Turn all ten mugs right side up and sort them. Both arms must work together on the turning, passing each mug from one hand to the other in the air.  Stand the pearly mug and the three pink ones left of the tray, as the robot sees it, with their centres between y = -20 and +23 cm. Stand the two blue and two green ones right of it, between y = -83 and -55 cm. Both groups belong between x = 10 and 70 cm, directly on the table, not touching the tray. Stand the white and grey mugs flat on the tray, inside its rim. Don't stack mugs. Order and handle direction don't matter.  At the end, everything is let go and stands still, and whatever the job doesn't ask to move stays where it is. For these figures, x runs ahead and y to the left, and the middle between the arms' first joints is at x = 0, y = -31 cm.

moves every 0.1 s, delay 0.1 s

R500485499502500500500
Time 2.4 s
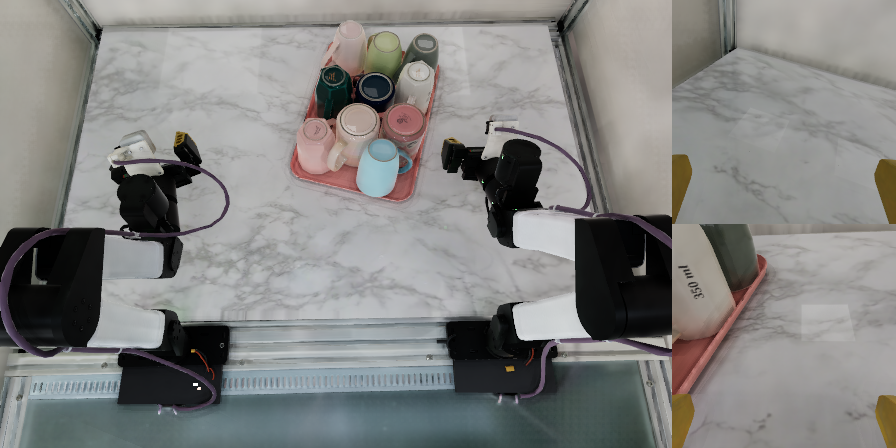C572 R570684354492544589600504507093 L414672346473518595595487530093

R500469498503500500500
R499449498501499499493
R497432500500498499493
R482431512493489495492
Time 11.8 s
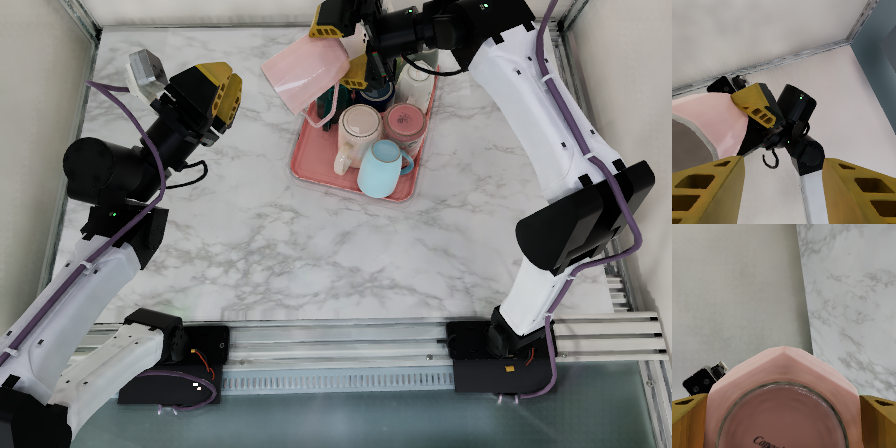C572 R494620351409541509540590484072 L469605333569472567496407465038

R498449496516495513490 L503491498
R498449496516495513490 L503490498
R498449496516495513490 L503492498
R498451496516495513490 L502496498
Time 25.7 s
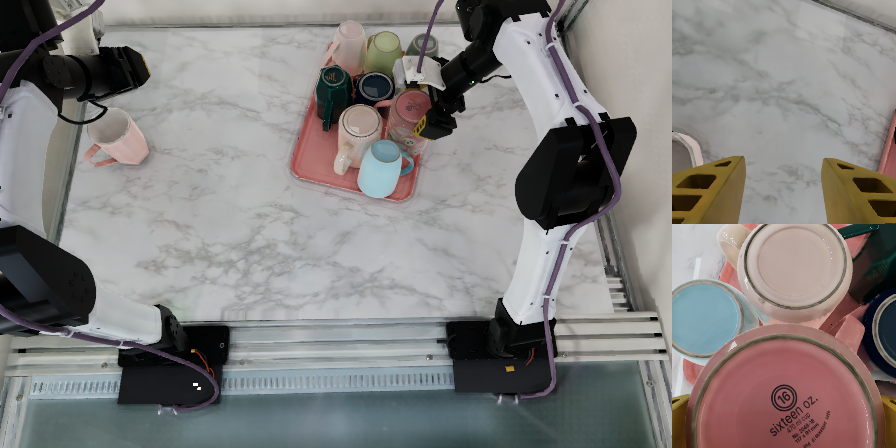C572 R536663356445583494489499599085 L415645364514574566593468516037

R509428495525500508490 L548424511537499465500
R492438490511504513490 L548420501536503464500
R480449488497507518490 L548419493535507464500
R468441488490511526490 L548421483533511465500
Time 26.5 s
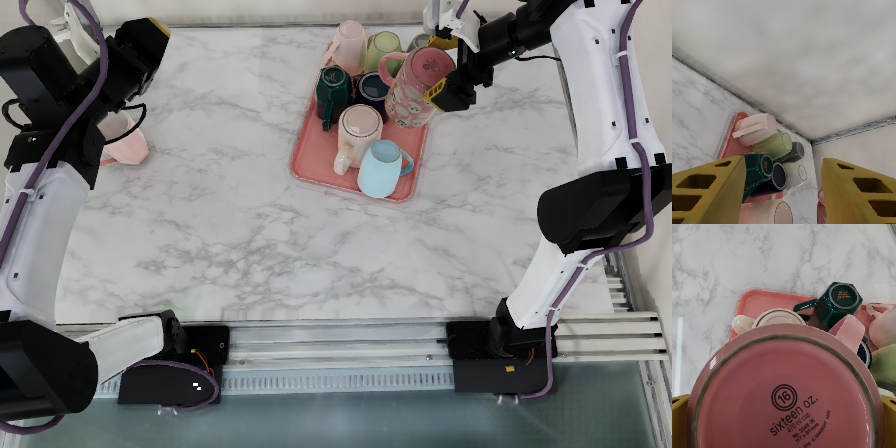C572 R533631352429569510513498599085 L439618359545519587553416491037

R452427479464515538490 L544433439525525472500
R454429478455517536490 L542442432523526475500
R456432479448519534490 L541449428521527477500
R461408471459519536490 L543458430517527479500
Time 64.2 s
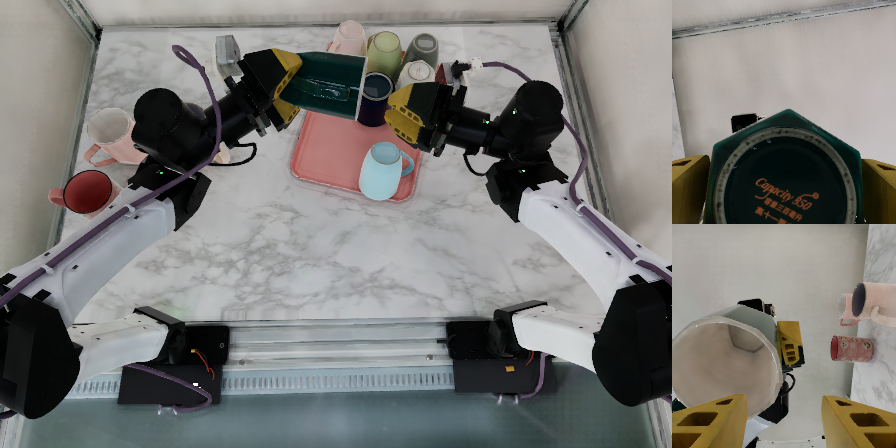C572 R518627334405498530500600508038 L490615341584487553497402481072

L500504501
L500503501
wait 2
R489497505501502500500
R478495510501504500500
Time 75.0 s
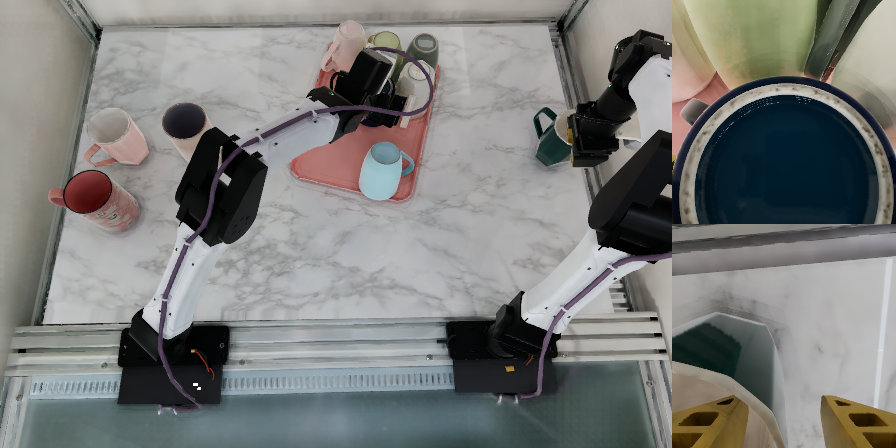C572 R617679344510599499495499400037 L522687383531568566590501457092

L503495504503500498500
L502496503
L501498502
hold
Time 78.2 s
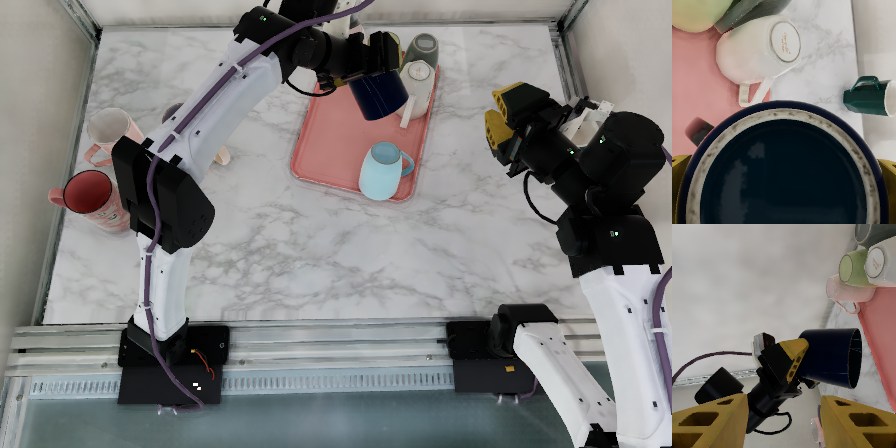C572 R553623335451517586508599486037 L518646366569567527572433485086

R452438493542490514500 L499376455483503457490
R457449497533493512500 L500399463486503463490
R474463499522497510500 L503429475492504473490
R486475498515499507500 L503452484496504482490
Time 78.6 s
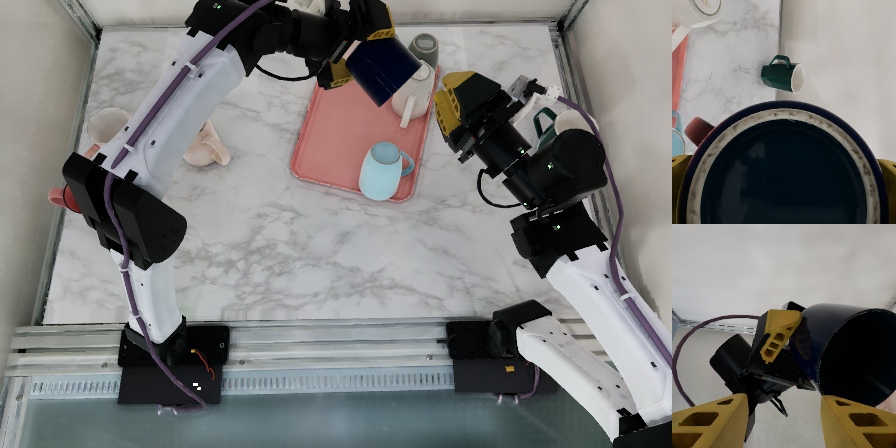C572 R534615336437489577499599514037 L517627358586548517548413508086

R499479495511501506500 L502454488503504486490
R502481493510501505500 L502450489507504487490
R502483492508501505500 L502451490509504488490
R501485492508501505500 L501450489510504488490
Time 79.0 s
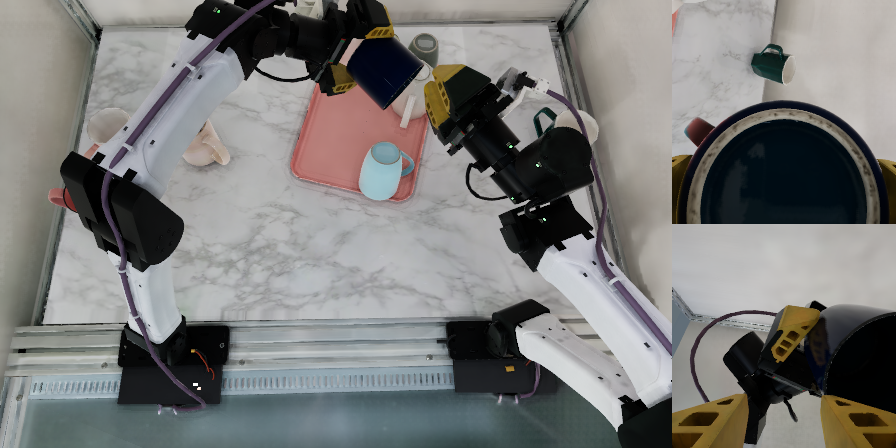C572 R532613337438484576497598519037 L517627357587546514544412516086

R501487492507501504500 L501450490510504488490
R501487492507500504500 L501450489510505489490
R502489493505500503500 L501451489511504489490
R502490494505500503500 L499455490510503491490
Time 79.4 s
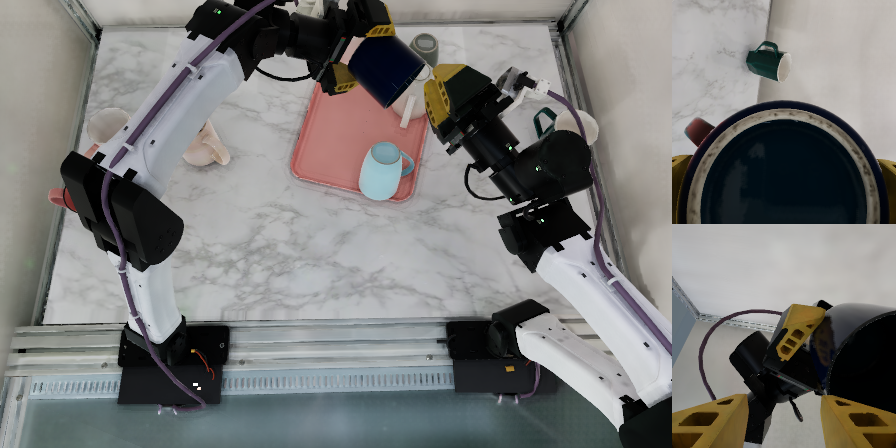C572 R531611336438481576496598522037 L518626357589544513542410516086

R502491494504500503500 L499461492509502493490
R501493495503500502500 L499476495506501496490
R501495497 L500493501
R500498499 L501506505
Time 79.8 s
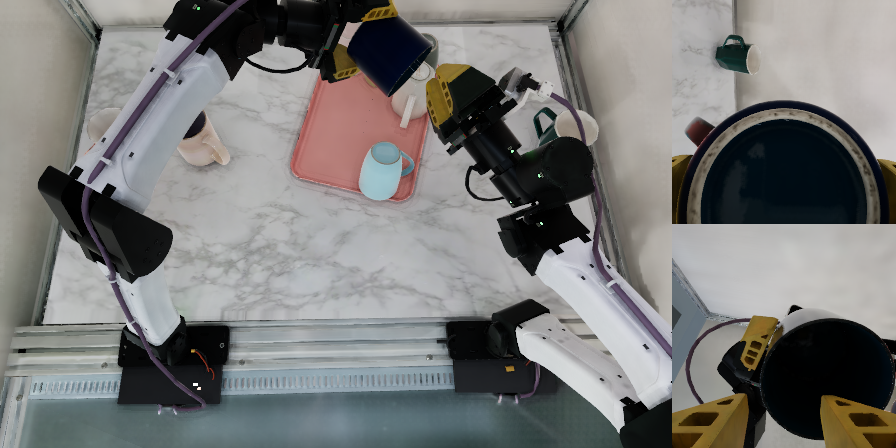C572 R532609335439476575494597525037 L517613353593534514534406506086

L501509506
L501509505
L501509505
L501511505498499502490
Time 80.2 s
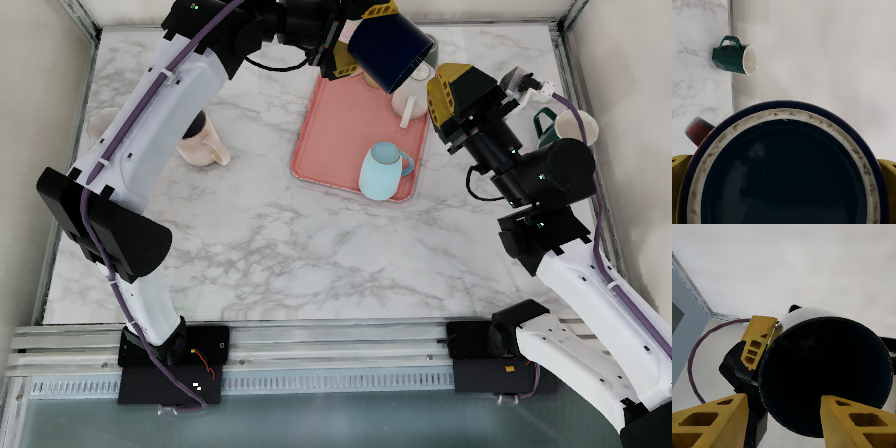C572 R532609335439475575493596526037 L517612353593534514533406505086

L501511505498499502490
L501511505498499502490
L501511505498499502490
L500510504498499502490
L500507503
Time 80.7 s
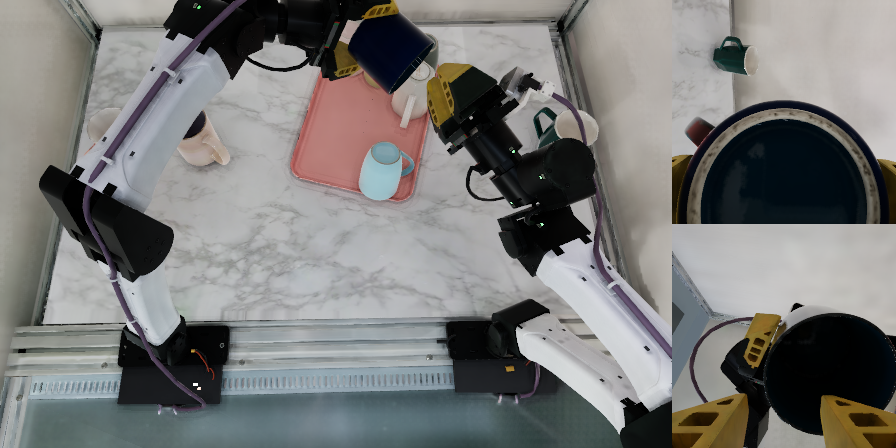C572 R532609335439475575493596526037 L518613354593534514534406506086

L499503501
L499502499
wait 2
R494493508500501500500
R487485516502501500500
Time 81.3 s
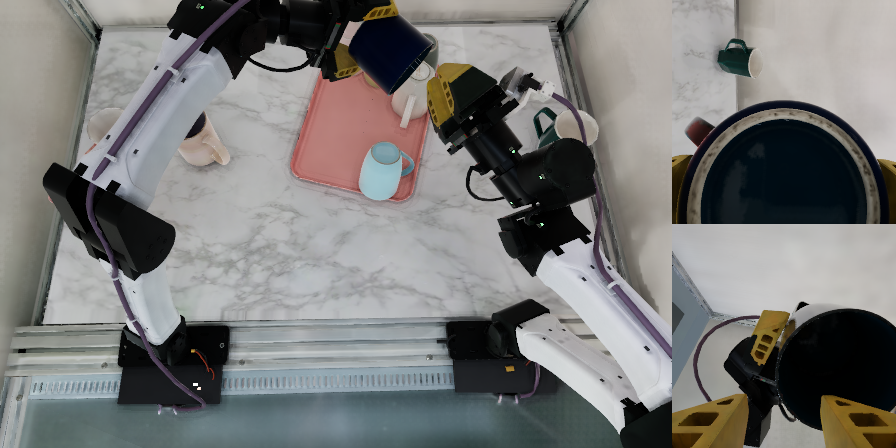C572 R532609335439475575493596526037 L518615355592535515535406507086

R478482525
R474480530
R479485524503501499500
R484487518503501499500
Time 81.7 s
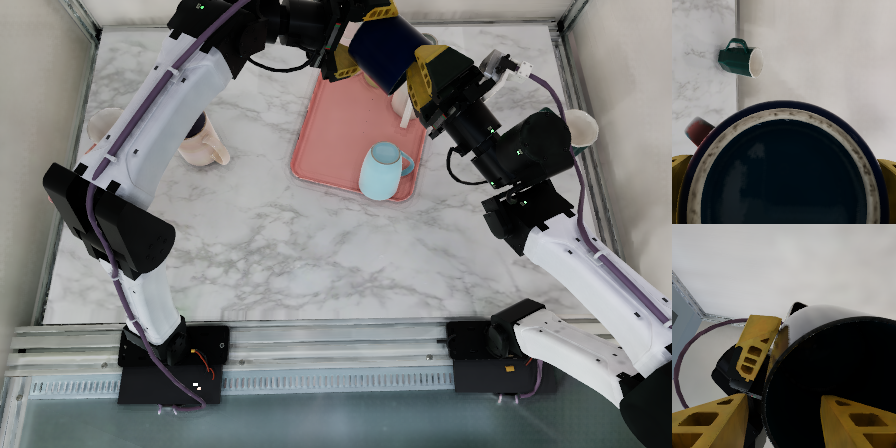C572 R524608342438479575493597522037 L518615355592536515535407507086

R494486509505501500500
R497486505505501500500
R499487503505501500500
R500487503505501500500
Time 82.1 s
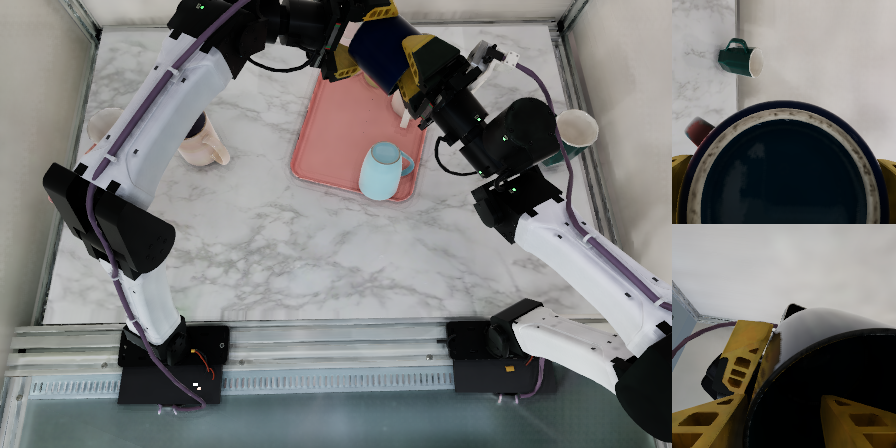C572 R521608344438480576494598521037 L518615355592536515535407507086

R499487503505501500463
R499487502505501500463
R499492502504501499483 L500498499
R500498503501501499495 L501497499
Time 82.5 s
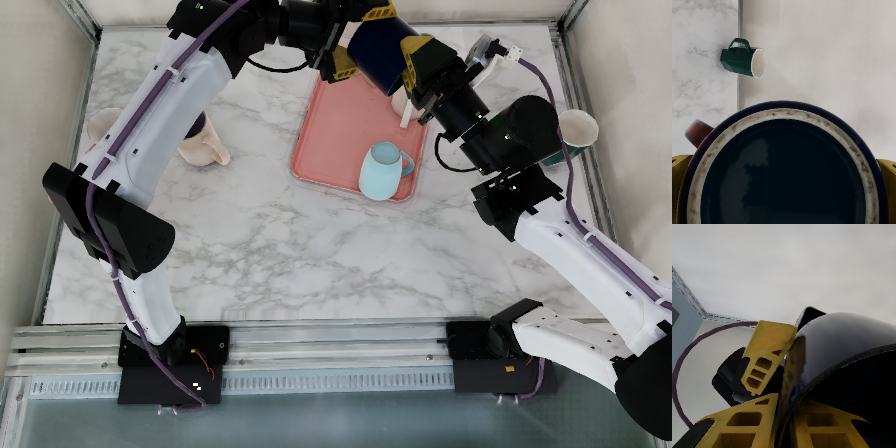C572 R521605344438477575493597524005 L517615355592536515535407509086

R500498502501501499495 L502497498
R501498502501501499495 L502497498
R502499501 L501497499502501500514
R502499501 L501498499502501500508
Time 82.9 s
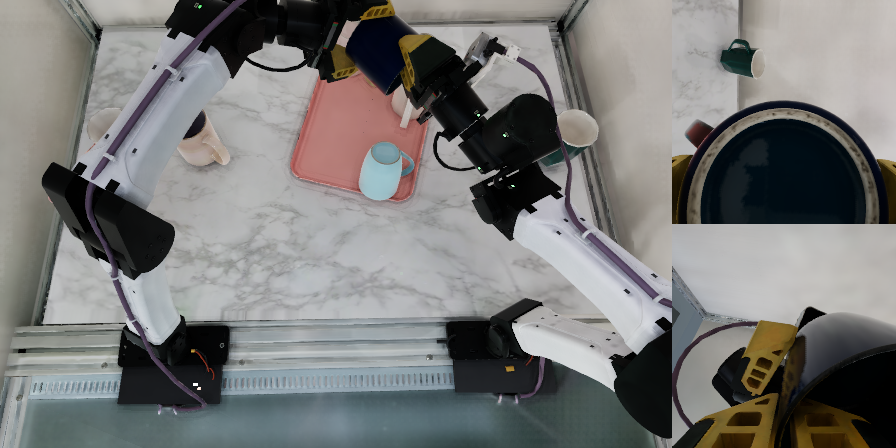C572 R521605345438477575493597525005 L517615355592536515535407509086

R502499501 L501498499502501500508
R502496499 L501498499
R501496499 L501498499
R501496499 L501498499
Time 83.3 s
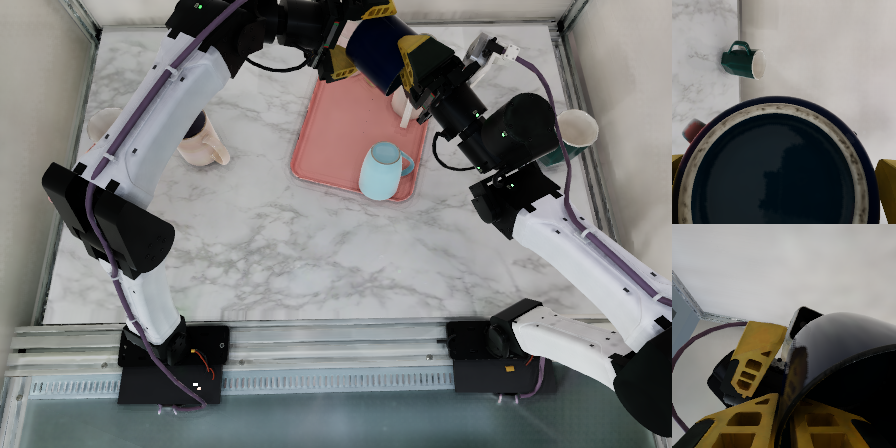C572 R520606345438478575495597525005 L517615355592536515536407506092

R508487487504499502495 L499497499
R515478475506498503495 L497497499
R521492468502497500495 L491499503500500502500
R527508464497496496495 L484502508502500505500
R533532467487494488495 L486518510504499511500
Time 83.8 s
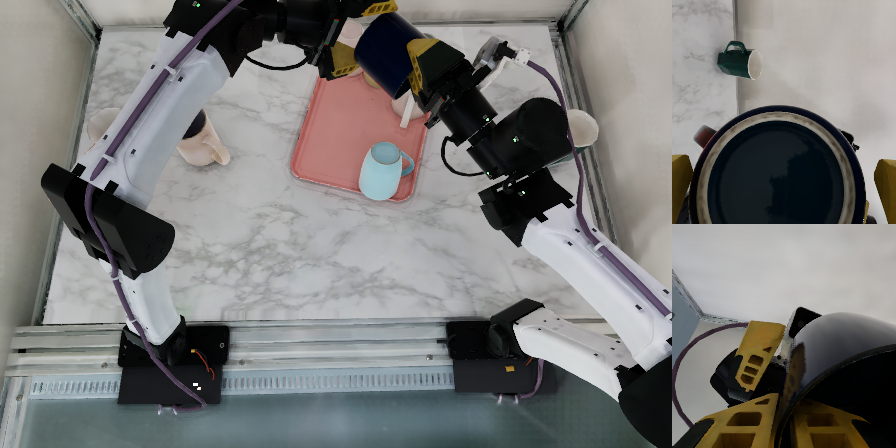C572 R525605342439479576496597524005 L517612355593534516535406502092

R533555471477492479495 L487539514504498517500
R541571476468491474495 L498566511504498524500
R546580477463491471495 L506582508504498530500
R551569474464492471495 L510589503506500533495
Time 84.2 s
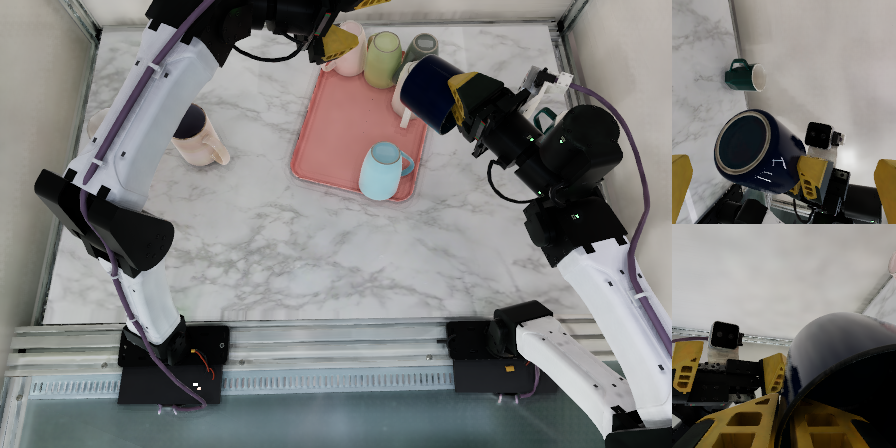C572 R542620338441510580518598500005 L514610356590538521541410487092

R552555468468491472495 L512592497507502535495
R551552468470490472495 L507590495508503537500
R553555469469491472495 L502592495508504538500
R554559470467492472495 L497595493508505540500
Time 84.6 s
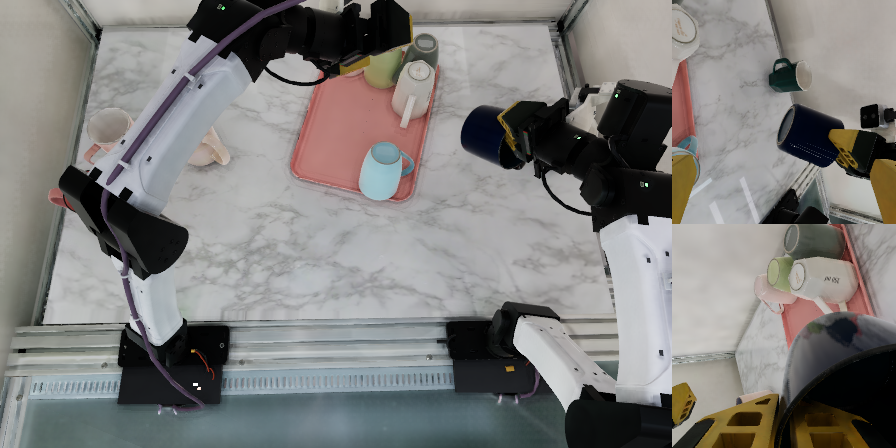C572 R566638335457555572547581466005 L522622353581554524559425471088

R558560471466494471495 L494596491508507542500
R562559472466496470495 L490593488508509543500
R566557473466498470495 L488590486509510543500
R564555474467499472495 L484586485509511543500
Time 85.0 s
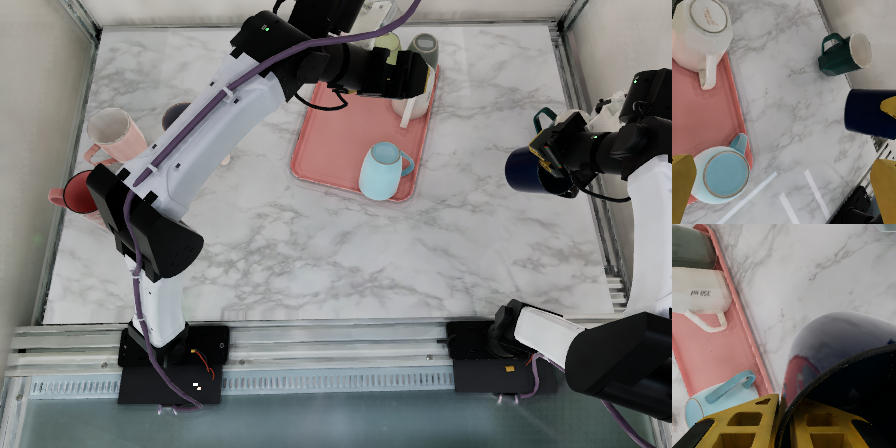C572 R586656331479586547569547445005 L526636349566570528573449453088

R563552476468501473495 L482582484509512542500
R549544481474501479495 L482578486507511539500
R538536485480502484495 L483577488505510536500
R524532491489502490495 L482574490501506531500
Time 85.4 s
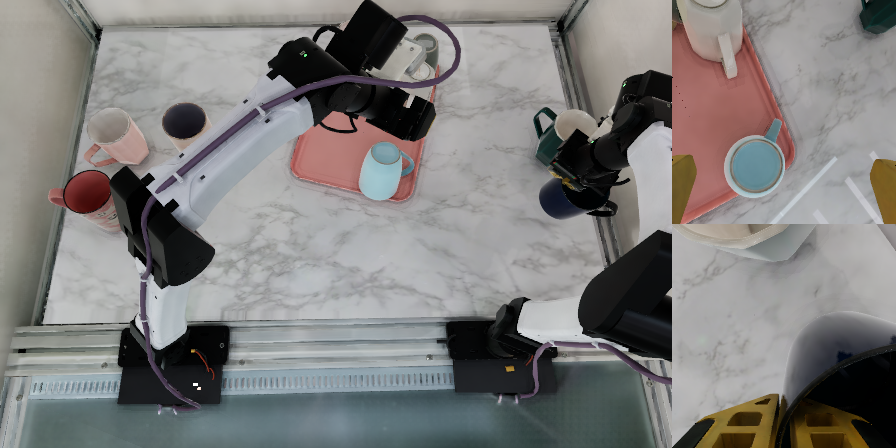C572 R603672327502598520577511438005 L528646343552580531574477437088

R514533495495502495495 L481571492498504526500
R505536491496502499495 L480562494495501522500
R498540485493503502495 L481553497495499518500
R496532482492503502495 L483545498495498515500
